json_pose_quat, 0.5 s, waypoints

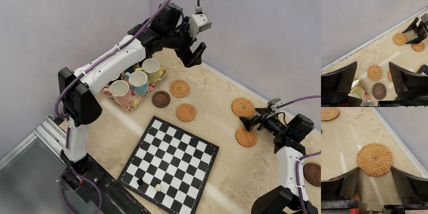R 637 -129 18, 38 87 -32, 92 -40 0, 88. L 587 190 248, 74 -48 -47, -54 -84 0, 88. Camera 142 -1 762, 32 27 -91, 62 -78 -1
{"right": {"position": [0.637, -0.129, 0.018], "rotation": [0.320, -0.680, -0.444, -0.487], "gripper": 0.088}, "left": {"position": [0.587, 0.190, 0.248], "rotation": [0.144, 0.822, -0.245, 0.494], "gripper": 0.088}}

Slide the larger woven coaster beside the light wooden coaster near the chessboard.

{"right": {"position": [0.616, -0.061, 0.010], "rotation": [0.346, -0.656, -0.475, -0.474], "gripper": 0.089}, "left": {"gripper": 0.089}}
